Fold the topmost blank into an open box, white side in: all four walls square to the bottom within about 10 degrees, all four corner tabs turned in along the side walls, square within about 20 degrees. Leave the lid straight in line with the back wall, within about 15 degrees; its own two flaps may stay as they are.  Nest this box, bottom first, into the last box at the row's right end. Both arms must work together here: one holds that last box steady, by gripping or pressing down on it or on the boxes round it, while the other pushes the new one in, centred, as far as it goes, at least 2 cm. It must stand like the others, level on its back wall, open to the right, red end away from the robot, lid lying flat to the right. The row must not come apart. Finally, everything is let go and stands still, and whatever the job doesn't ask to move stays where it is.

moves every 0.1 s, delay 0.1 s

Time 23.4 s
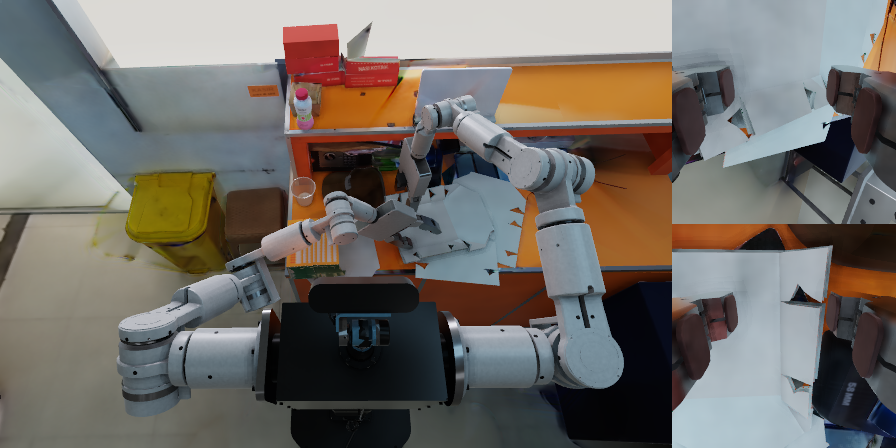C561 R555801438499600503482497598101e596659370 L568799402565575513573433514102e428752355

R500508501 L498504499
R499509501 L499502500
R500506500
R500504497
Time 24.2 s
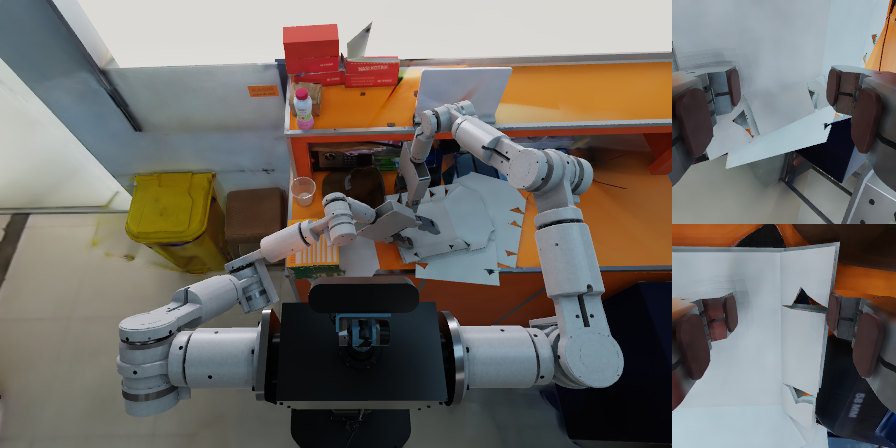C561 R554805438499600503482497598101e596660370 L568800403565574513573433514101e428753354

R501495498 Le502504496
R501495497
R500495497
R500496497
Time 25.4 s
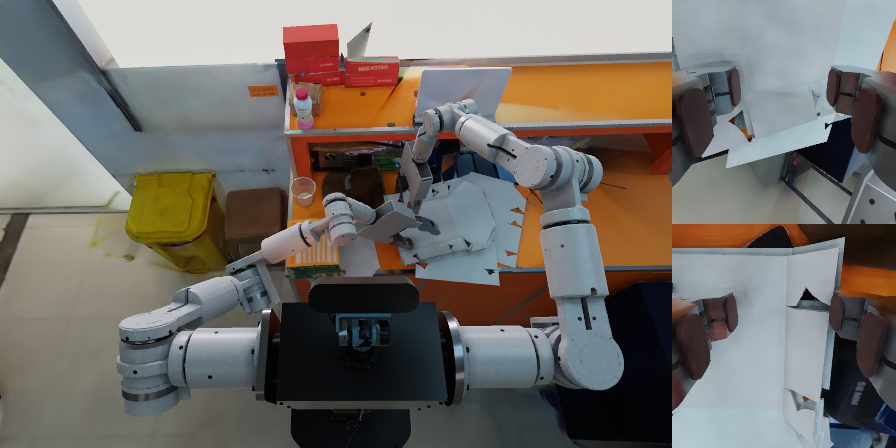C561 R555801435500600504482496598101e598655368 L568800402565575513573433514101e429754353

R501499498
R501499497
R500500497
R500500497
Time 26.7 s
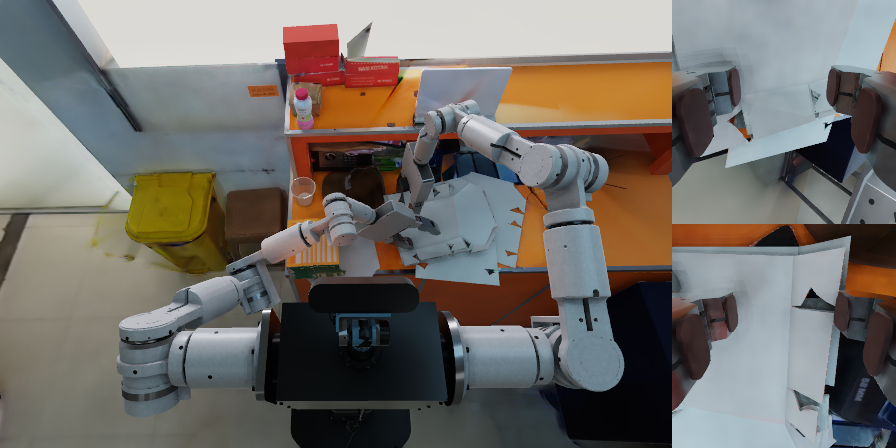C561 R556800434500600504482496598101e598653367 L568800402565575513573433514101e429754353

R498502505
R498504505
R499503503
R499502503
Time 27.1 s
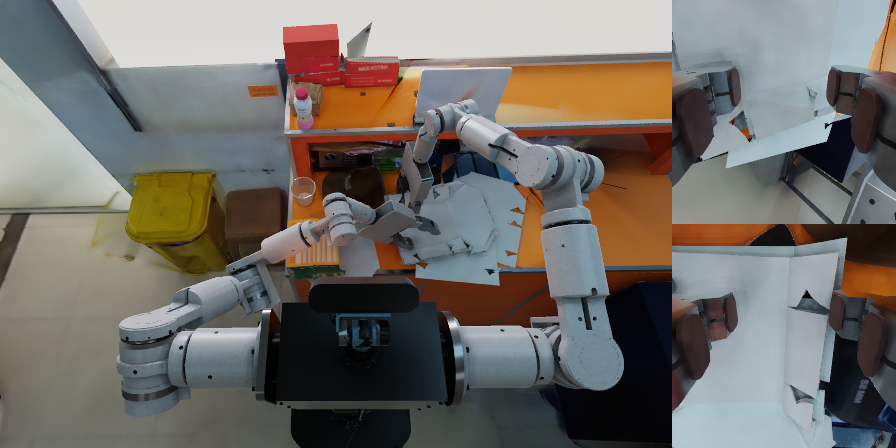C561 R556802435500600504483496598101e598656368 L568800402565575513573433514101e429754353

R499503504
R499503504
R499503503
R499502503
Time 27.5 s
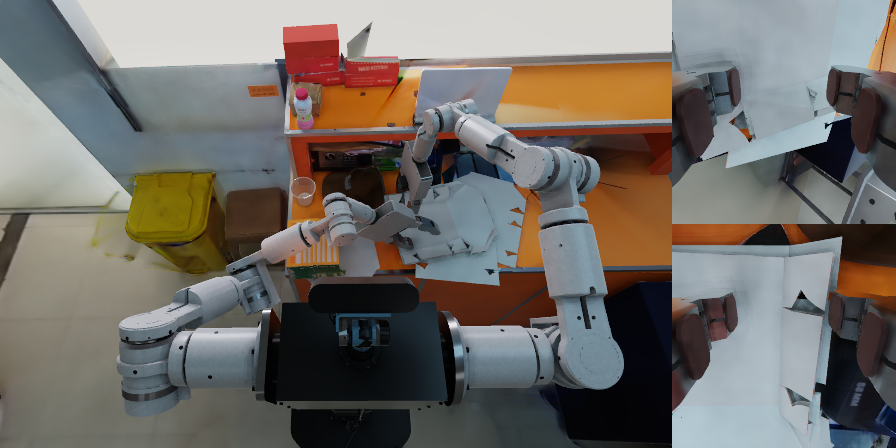C561 R556803437500600504483496598101e597657369 L568800402565575513573433514101e429754353

R500502503
R500502503
R499502502
R499501502
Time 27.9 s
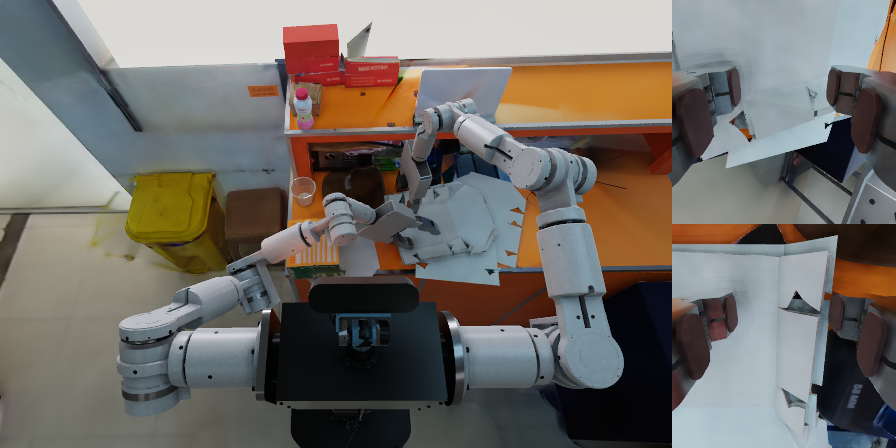C561 R555803438500600504483496598101e597659370 L568800402565575513573433514101e429754353

R499501502
R499501502
hold
R499498503
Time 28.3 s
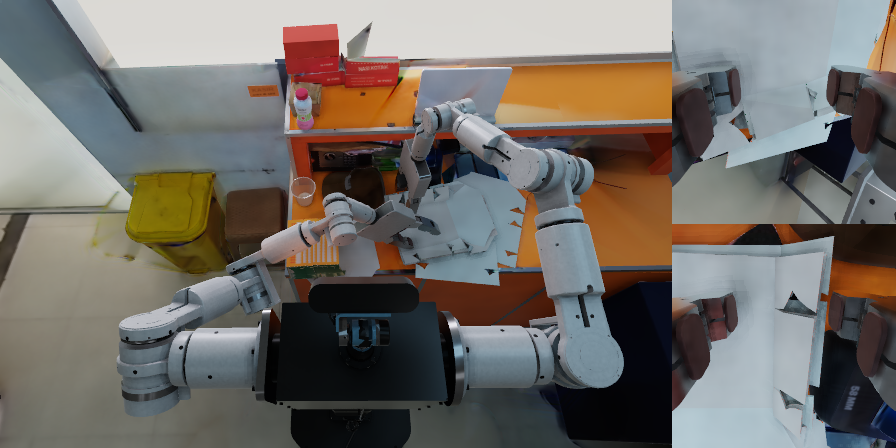C561 R555804439500600504483496598101e596660370 L568800402565575513573433514101e429754353

R499495506
R499497504
hold
hold
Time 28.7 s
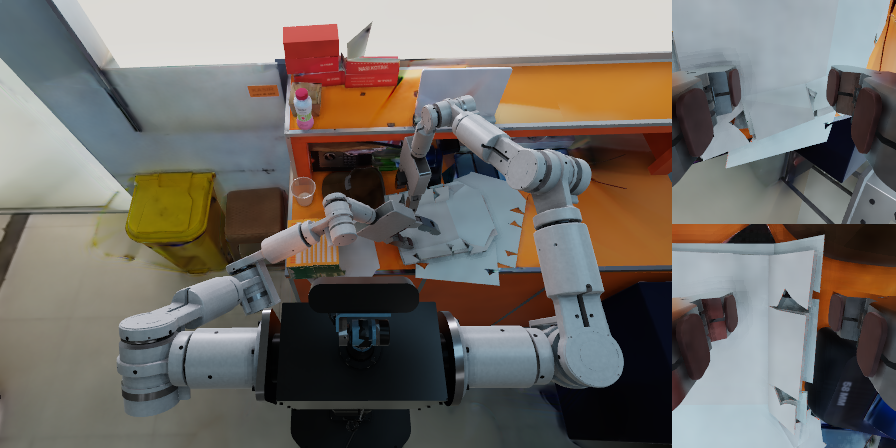C561 R555802441500600504483496598101e596660370 L568800402565575513573433514101e429754353

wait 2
R502498496500502500500
R503496492
R503495491500502500500
R503495492500503500500
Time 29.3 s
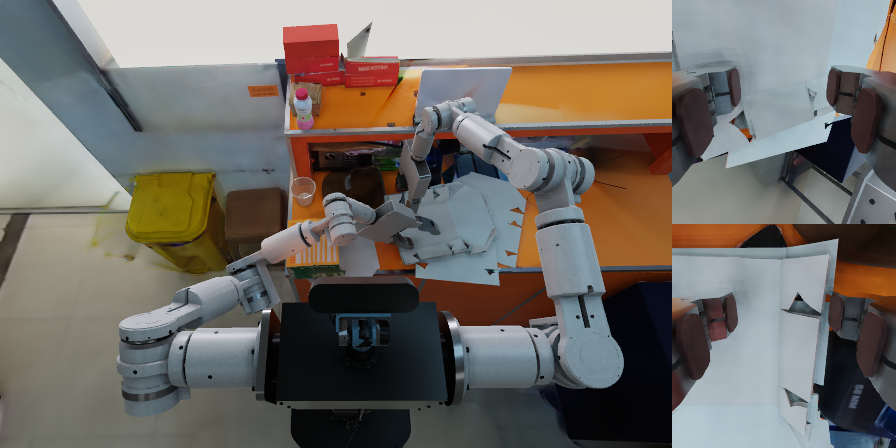C561 R555802437500600503485497599101e596658369 L568800402565575513573433514101e429754353

R502496494
R502500495
R501503495
R501503495
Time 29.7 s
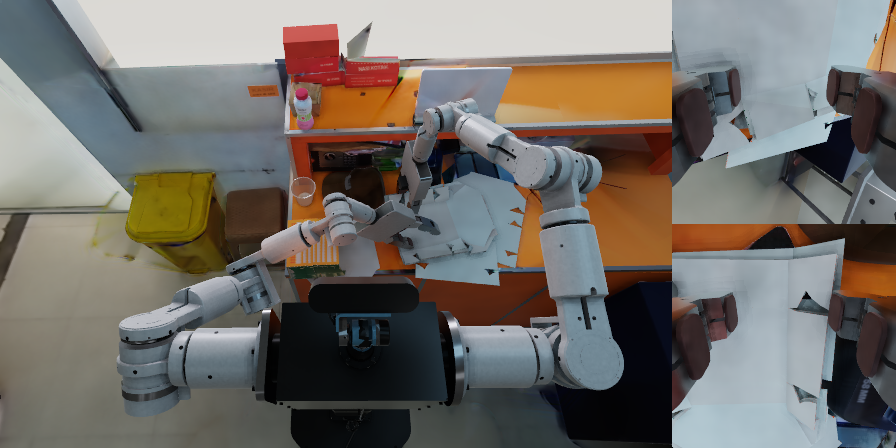C561 R556802434500600503486497599101e597656368 L568800402565574513573433514100e429754353

R501502497
R501500498
R501499497
R500498496
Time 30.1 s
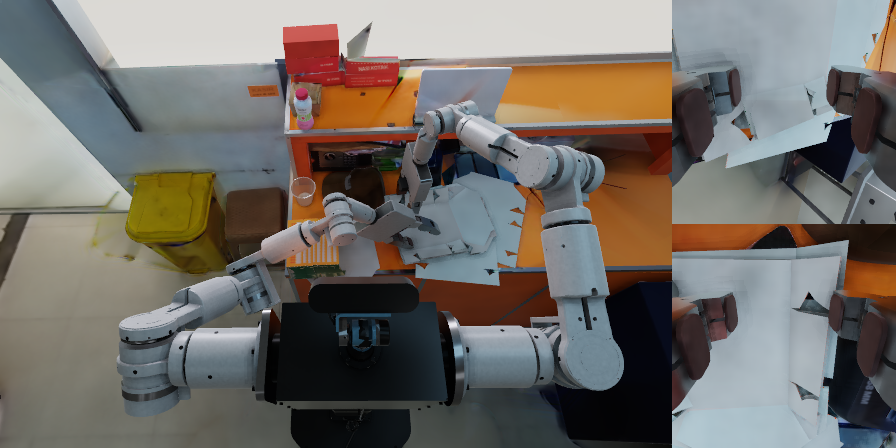C561 R556802434499600503486497599101e598654368 L568800402565574513573433514100e429754353

R500497495
R501497496
R501498497
R501498497
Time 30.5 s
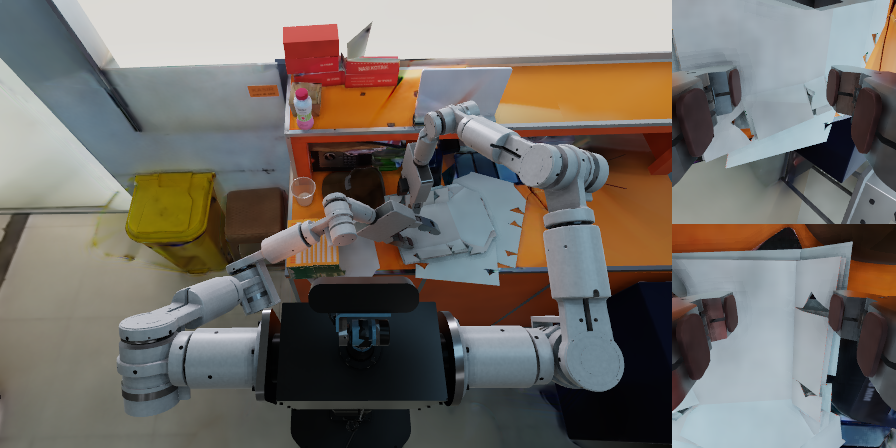C561 R556800432499600503486496599101e599652367 L568800402565574513573433514100e429754353

R500499497
R500499498
R501499498
R501499498
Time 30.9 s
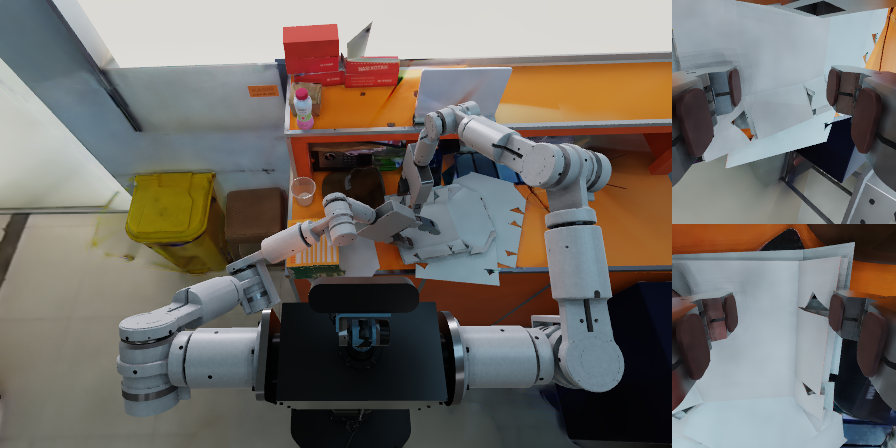C561 R556800431499600504487496599101e599651366 L568800402565574513573433514100e429754353

R500500498
R500500498
R501500497
R501500497
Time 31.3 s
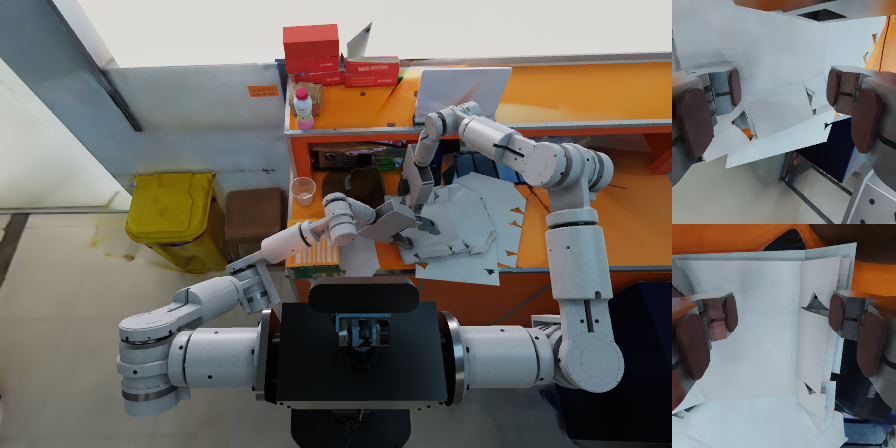C561 R556799431499600504487496599101e599650366 L568800402565574513573433514100e429754353

R500500497
R500500498
R501500498
hold
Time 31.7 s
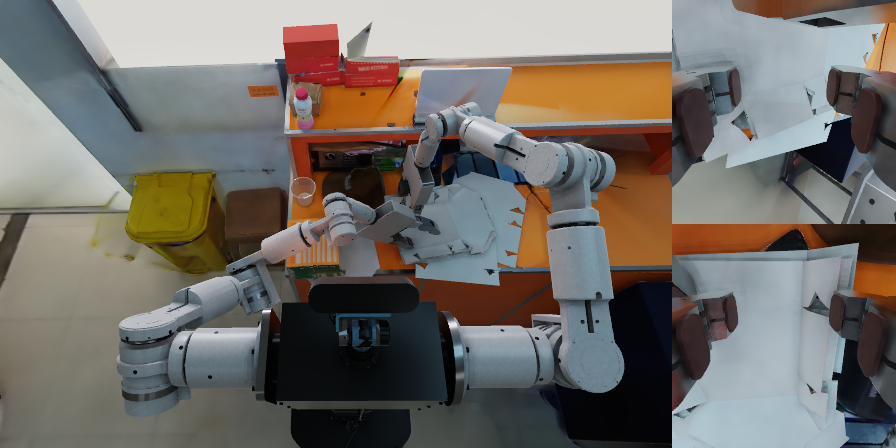C561 R556799430499600504487496599101e599650366 L568800402565574513573433514100e429754353

hold
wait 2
R502501503
R503502508
R505504504
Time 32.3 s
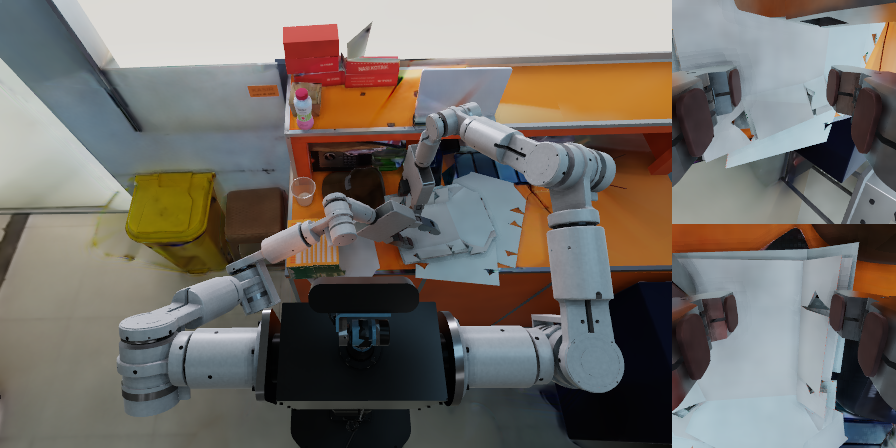C561 R557800431499600504486496599101e600651366 L568800402565574513573433514100e429754353

R505505498
R503500492495501499500
R503495489490501499500
R501494491489500499500
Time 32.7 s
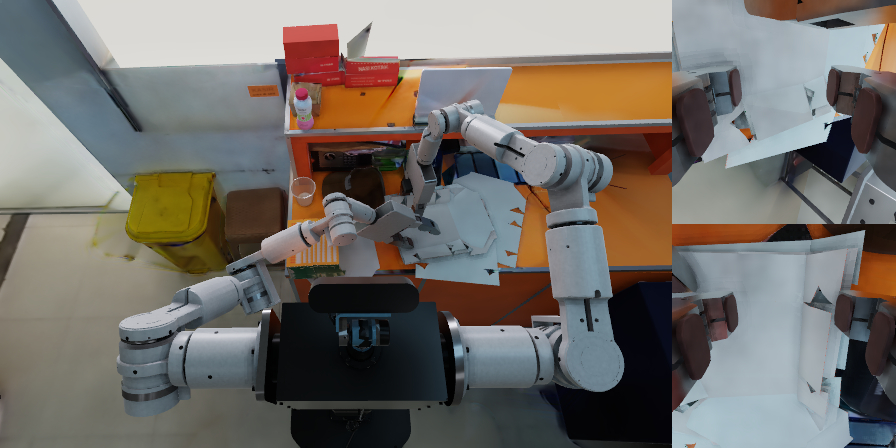C561 R559799429500600497487503599101e599655368 L568800402565574513573433514100e429754353

R500497490491500499500
R500499491494500499500
R495500493497500499500
R488501497
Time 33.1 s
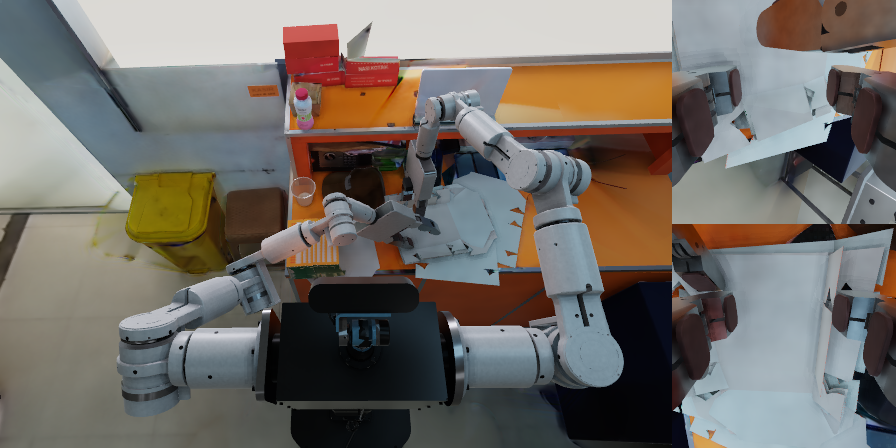C561 R559798425502599487488513598101e595662371 L568800402565574513573433514100e429754353

R485501498
R486501498
R488500498
R491500497
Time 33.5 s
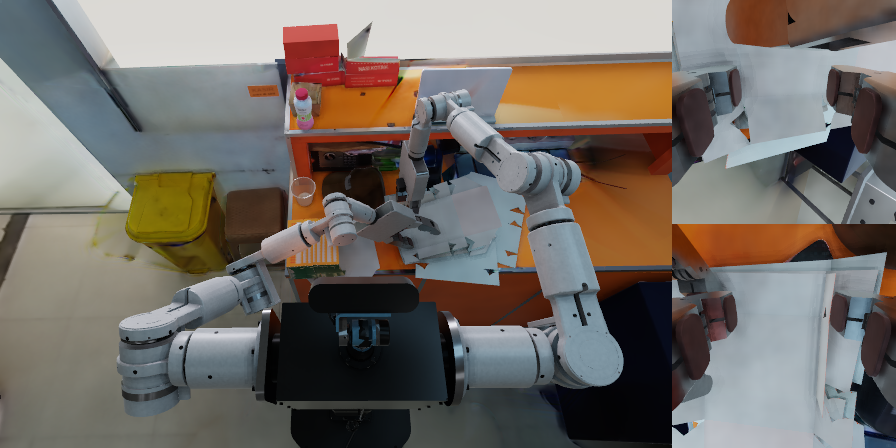C561 R553798424502599487488513598101e592663371 L568800402565575513573433514100e429754353

R493501497
R496499498
R499497499
R500494505501500501500
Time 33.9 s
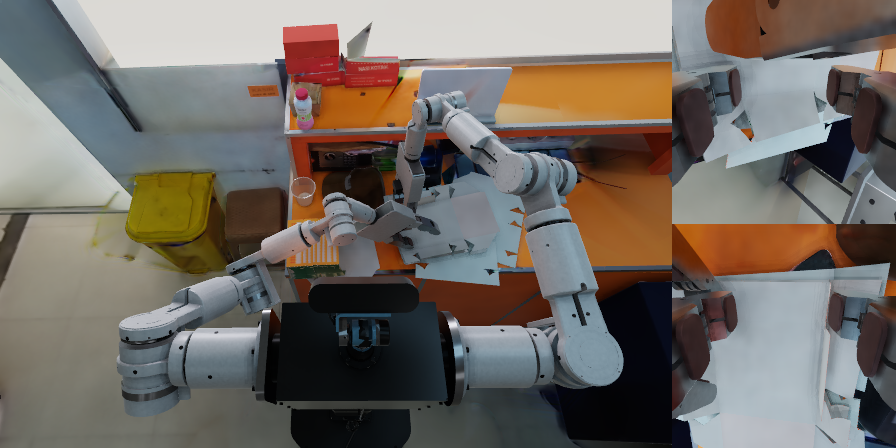C561 R551799423502599486487514598101e590663370 L568800402565575513573433514100e429754353

R500491509503500501500
R500493507
R505492505502501501500
R509492505501501502500
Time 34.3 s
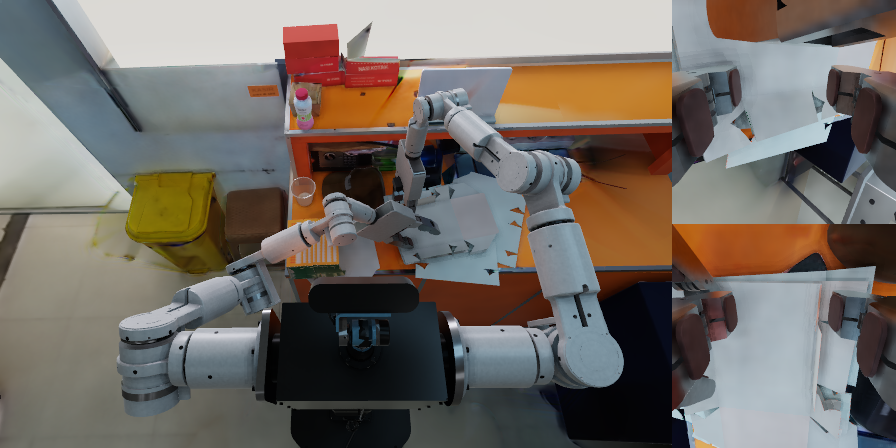C561 R552796425501599489487511598101e593660369 L568800402565575513573433514100e429754353

R511490505501500503500
R510491505502500503500
R511490505502501503500
R511490504501501503500
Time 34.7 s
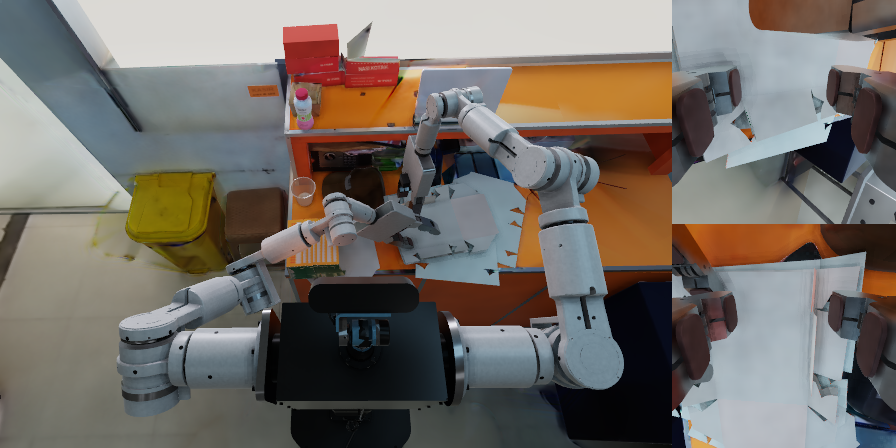C561 R556792427497600491487508599101e599656369 L568800402565575513573433514100e429754353

R508493503
R509497503501500502500
R512499503501500503500
R514500501501501503500
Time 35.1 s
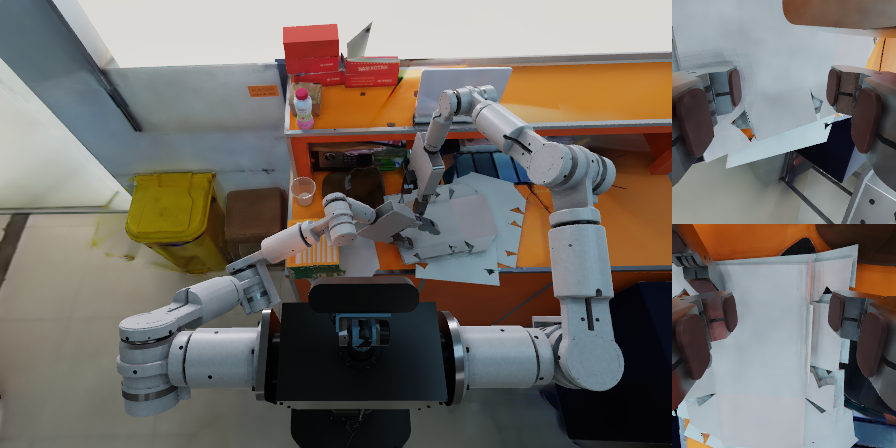C561 R560790428493599492487507599101e605653368 L568800402565575513573433514100e429754353

R515500502502501502500
R515500502501500502500
R514500503501500503500
R511500502501501503500
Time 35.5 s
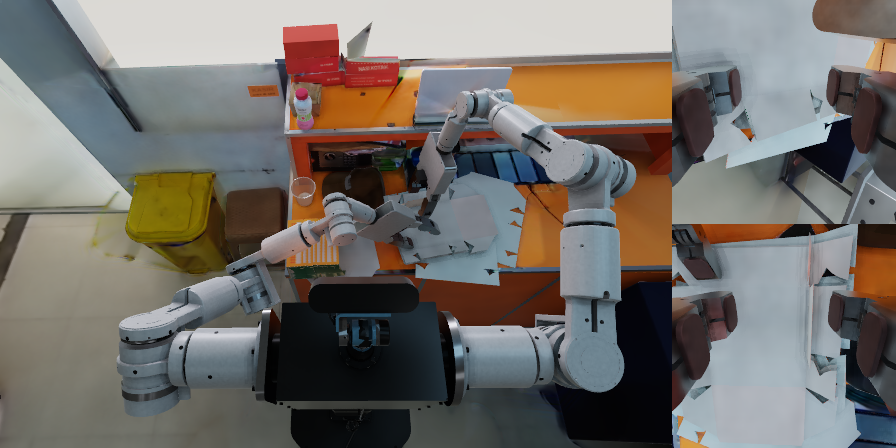C561 R566790429489599494487504599101e613650366 L568800402565575513573433514100e429754353

R512500501501501502500
R514500502501500502500
R514500502501500503500
R514501502501501503500
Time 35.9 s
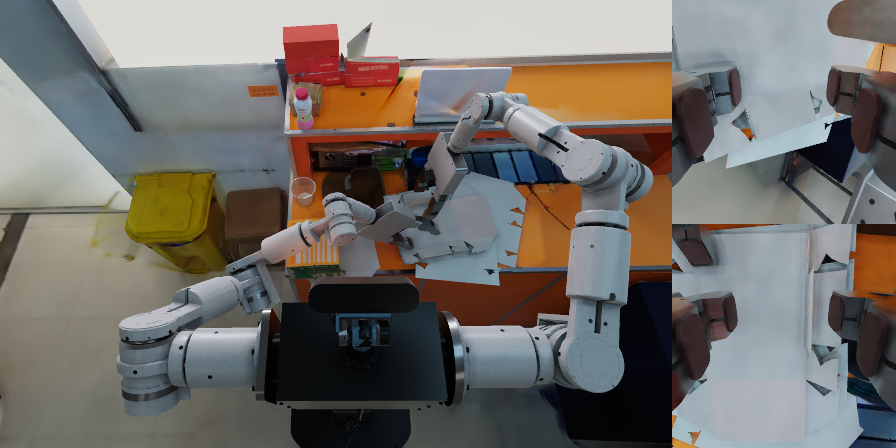C561 R571790430485599496487502599101e620650365 L568800402565575513573433514100e429754353

R514501502501501503500
R514501502501501503500
R512500502
R512500502501500502500
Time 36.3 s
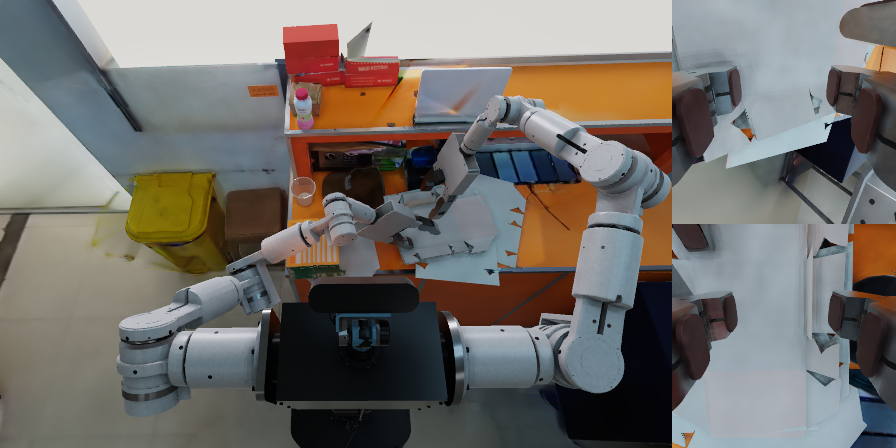C561 R577791431481598497489501599101e628649364 L568800402565575513573433514100e429754353

R513501502502500503500
R514501501502501503500
R515500502501501503500
R515500502501501503500
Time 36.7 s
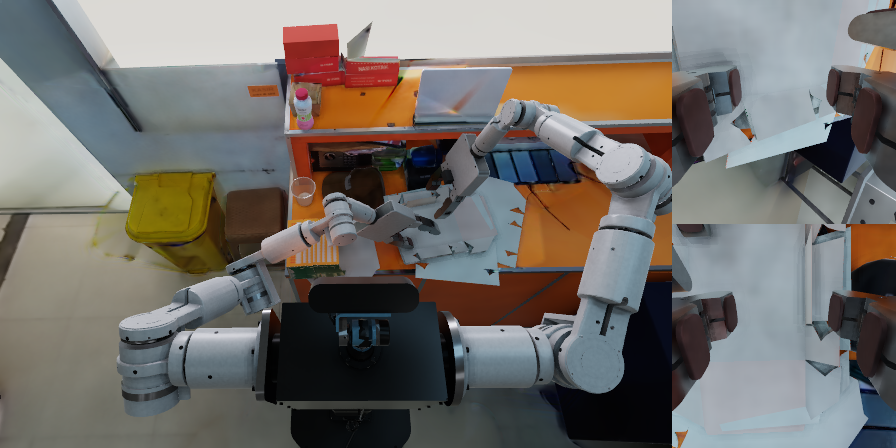C561 R582791432477597500489498599101e635649362 L568800402565575513573433514100e429754353

R514501502501500503500
R512501501
R512501502501501502500
R513501502501501503500
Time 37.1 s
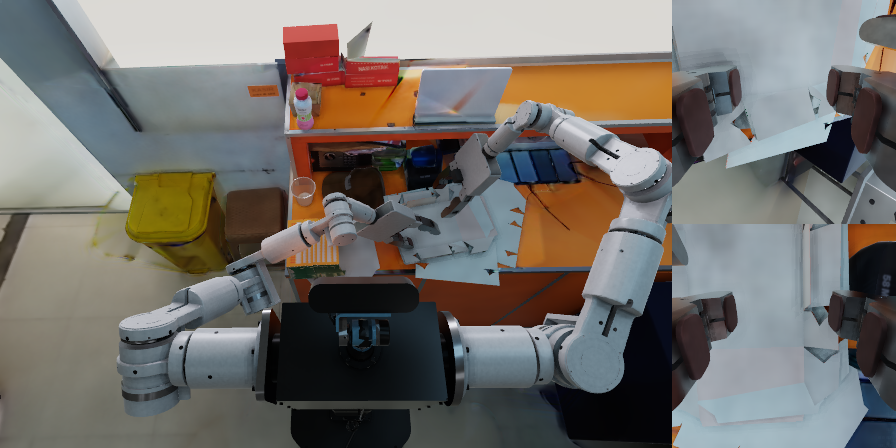C561 R587790433474596502489495599101e642650360 L568800402565575513573433514100e429754353

R514501502501501503500
R515501502501501503500
R514501502501500503500
R513501502501500502500
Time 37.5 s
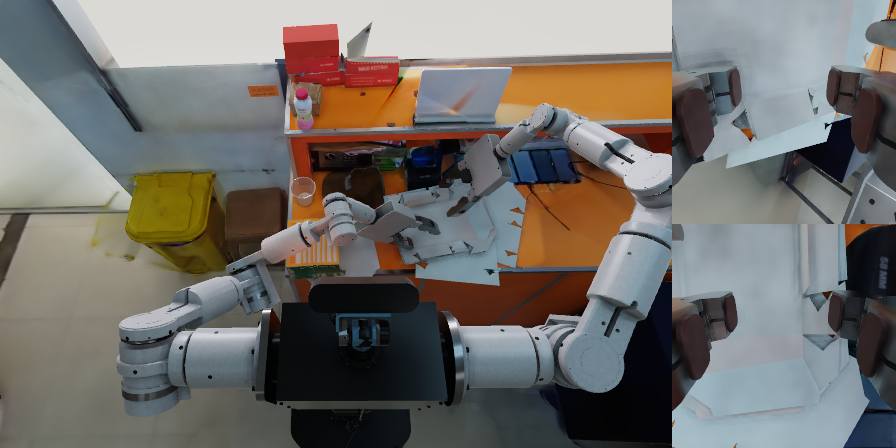C561 R593791434470595503489493599101e648652357 L568800402565575513573433514100e429754353

R511501502501501502500
R507501501
R506502503
R506502505501500501500
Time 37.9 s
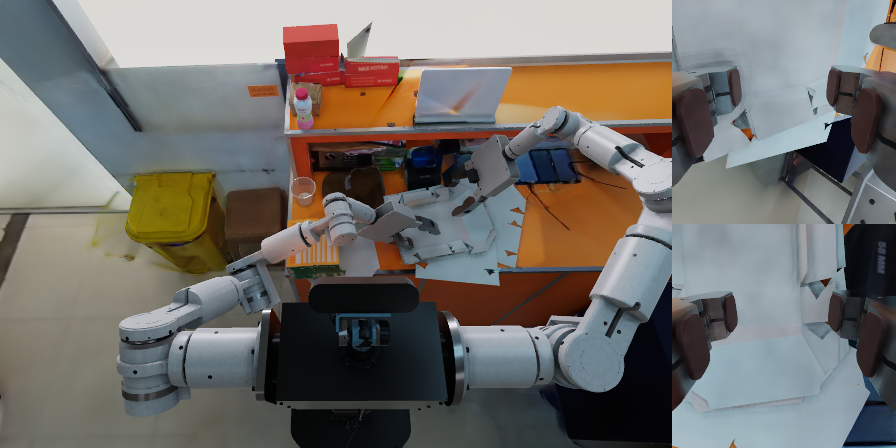C561 R597791435468595504491492599101e652653356 L568800402565575513573433514100e429754353

R506502505501500502500
R506502504
R505502504501501501500
R504502503
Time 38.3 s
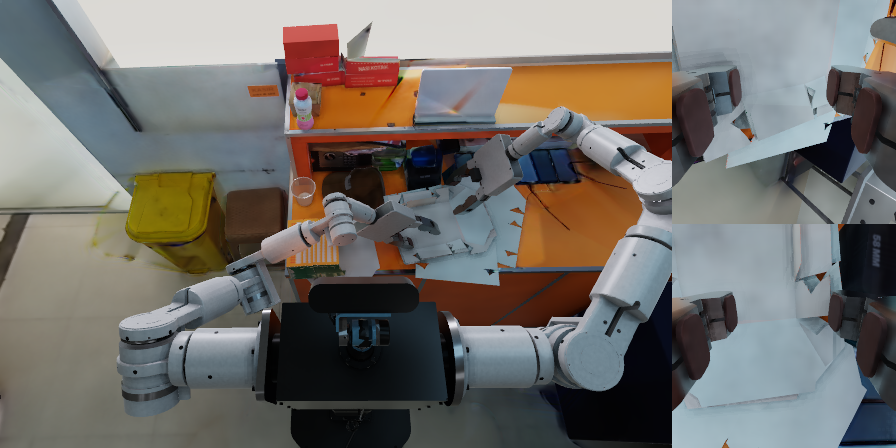C561 R599792437466594506491490599101e654656357 L568800402565575513573433514100e429754353

R504501502500500501500
R504501503
R504501503501500501500
R503501502
